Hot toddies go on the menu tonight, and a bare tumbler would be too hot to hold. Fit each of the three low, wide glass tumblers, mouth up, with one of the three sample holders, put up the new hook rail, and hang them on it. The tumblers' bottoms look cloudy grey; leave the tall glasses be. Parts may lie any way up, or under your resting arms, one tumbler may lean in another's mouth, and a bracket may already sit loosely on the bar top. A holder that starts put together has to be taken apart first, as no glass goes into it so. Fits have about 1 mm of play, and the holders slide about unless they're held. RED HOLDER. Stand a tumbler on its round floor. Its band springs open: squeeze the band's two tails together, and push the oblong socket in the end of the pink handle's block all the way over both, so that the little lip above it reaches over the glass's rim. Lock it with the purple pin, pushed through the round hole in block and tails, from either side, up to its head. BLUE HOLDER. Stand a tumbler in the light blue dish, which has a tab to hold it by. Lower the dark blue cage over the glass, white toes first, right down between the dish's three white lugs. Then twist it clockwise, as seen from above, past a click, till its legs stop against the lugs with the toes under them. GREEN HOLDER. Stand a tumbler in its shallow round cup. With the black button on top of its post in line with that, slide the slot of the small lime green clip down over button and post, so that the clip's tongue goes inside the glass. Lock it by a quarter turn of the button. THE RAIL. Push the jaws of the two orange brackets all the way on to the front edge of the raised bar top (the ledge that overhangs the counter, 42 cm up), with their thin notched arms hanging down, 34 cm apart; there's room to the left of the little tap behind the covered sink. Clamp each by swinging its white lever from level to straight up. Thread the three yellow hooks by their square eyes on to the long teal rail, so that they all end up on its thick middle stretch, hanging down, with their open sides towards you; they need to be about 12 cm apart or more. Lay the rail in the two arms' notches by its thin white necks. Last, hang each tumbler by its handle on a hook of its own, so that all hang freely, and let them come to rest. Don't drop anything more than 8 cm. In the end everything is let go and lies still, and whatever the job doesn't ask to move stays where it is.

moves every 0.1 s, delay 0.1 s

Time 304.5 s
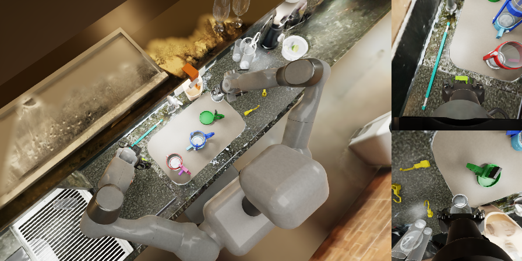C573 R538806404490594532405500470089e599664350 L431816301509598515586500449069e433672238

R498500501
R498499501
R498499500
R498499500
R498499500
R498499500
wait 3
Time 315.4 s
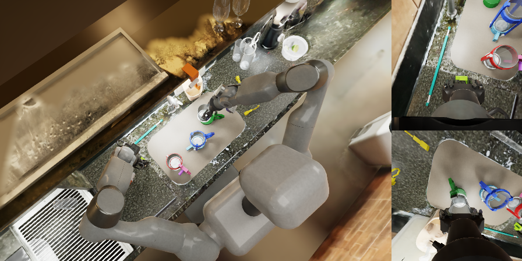C573 R515796368469594515459501409076e595653342 L431810301509598515586500449048e435667236

R509506496
R506506498
R504507498
R504508497
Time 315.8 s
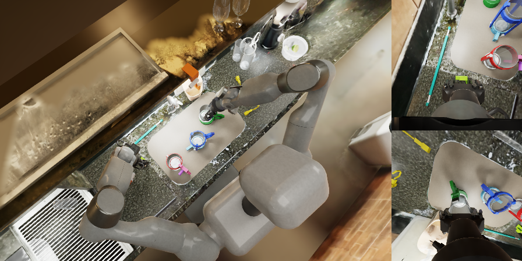C573 R516798368469594515459501409076e595653342 L431810301509598515586500449048e435667236

R504508497
R503507498
R502507498
R501507498
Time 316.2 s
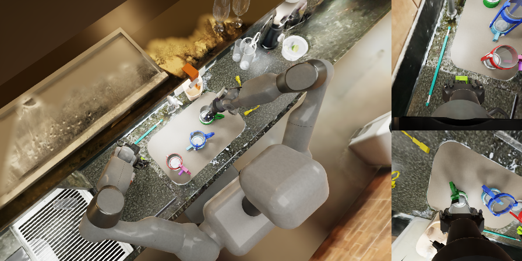C573 R517800367469594515459501409076e595654343 L431810301509598515586500449048e435667236

R501507499
R501506499
R500504499
R500504499
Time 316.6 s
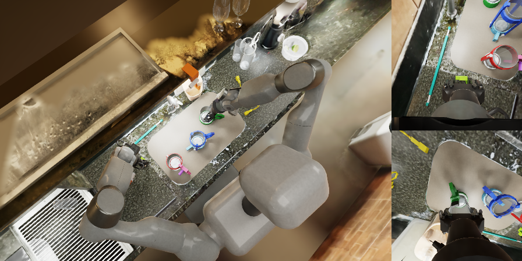C573 R518802367469594515459501409076e594656344 L431810301509598515586500449048e435667236

R500505499
R500506499
R500506499
R500506499
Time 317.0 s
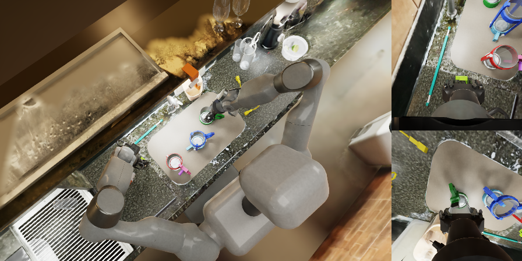C573 R518804367469594515459501409076e593656345 L431810301509598515586500449048e435667236

R499504499
R500502499
R501502499
R501502499
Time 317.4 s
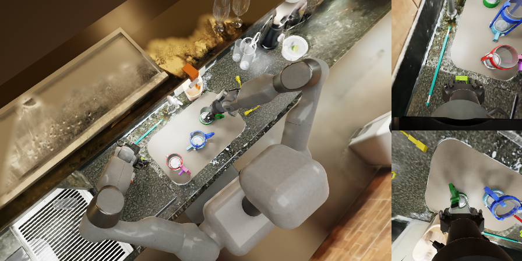C573 R517804367469594515459501409076e593657346 L431810301509598515586500449048e436666236

R501502499
R501502499
R501502499
R501502499
R501502499
R501502499
R501502498
R501502498
R501502499
R501502499
R501502498500500500514 L502495499
R501502498500500500514 L504489497501501500490
R501502498500500499512 L505486496501502500490
R501501498 L505487495
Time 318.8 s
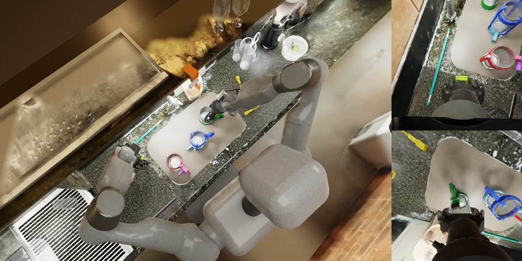C573 R517805368469594516459501409089e593657346 L432806300509598516585501448048e436664234

R501500498 L505487496500502499490
L505486495
L504486496501502500490
L505487496e501494485
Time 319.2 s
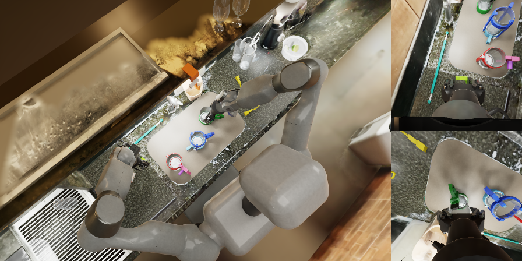C573 R517805367469594515459501409089e592657346 L434800299509598516584501445048e438660230

L505488495501501499490e501495486
L506487496
L505486496501502500490
L505486496
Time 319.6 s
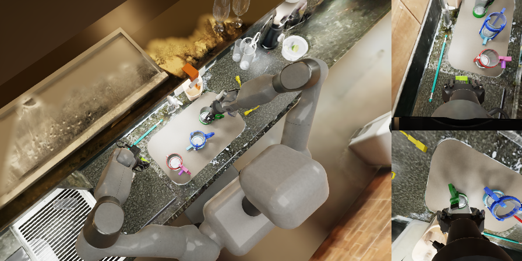C573 R517805367469594515459501409089e592657346 L436795298510598517583501444048e439657226

L505487495501502499490
L505487495
L505487495500501499490
L505487496500502500490
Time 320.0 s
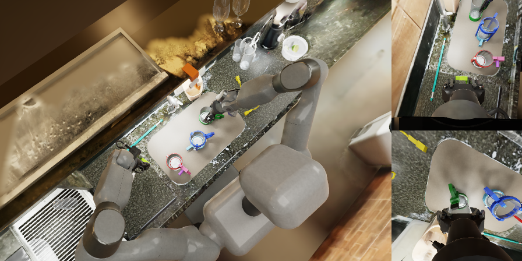C573 R517805367469594515459501409089e593657346 L438790296512598518581501442048e441654222

L502493497
R500496500 L503492497
R501491499 L504489496501501499490
R501488500 L505486496
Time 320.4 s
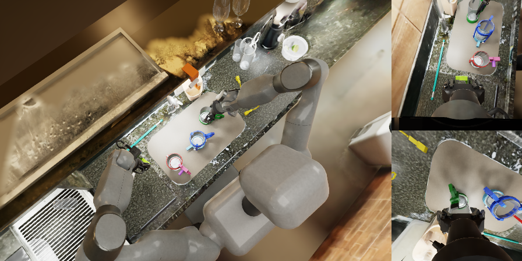C573 R518803367470594515459502409089e593656345 L439785296512598519580502440048e443652219

R501488500 L505487495501501500490
R500488500 L505487496500502500490
R500487499 L505487495500502500490
R501487500 L504487496501502500490e503497486
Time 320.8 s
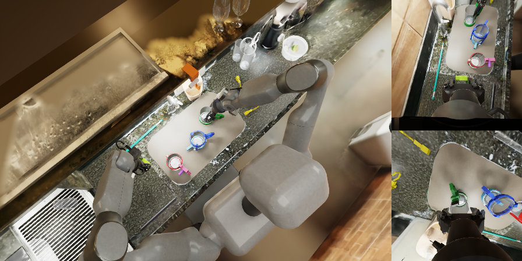C573 R518798367470594515459502409089e596653342 L441780294512597519579503439048e445649214

R501488500 L505487496e503497486
R500494500 L504493498
R500498500 L502498499
hold
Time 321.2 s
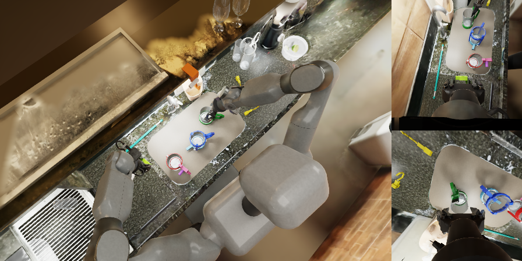C573 R518795367470594516459502409089e597651340 L442777293512597520578503438048e447648210

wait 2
L513480497502504499490
L525461494503507499490
L531465501505508500490
L534480505504508500490e506497484
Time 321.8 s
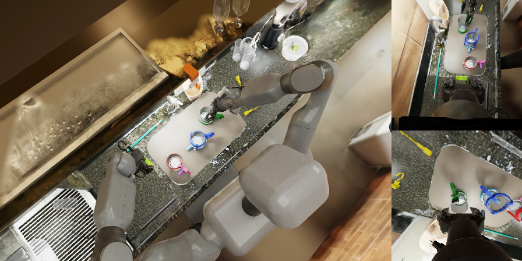C573 R518795367470594515459502409089e597652340 L449766292514596523573505432048e450645204

L536487506503508499490e502500490
L522492504503505499490
L523497506503505499490
L530499510503506499490
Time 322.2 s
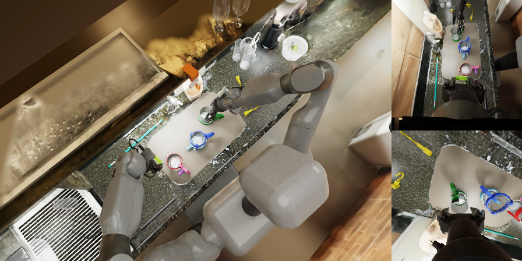C573 R518796367470594515459502409089e597652340 L460763294517595526568507427048e452644201

L537499511503508500490
L524500507502505500490
L524501507502505499490
L530501510503506499490
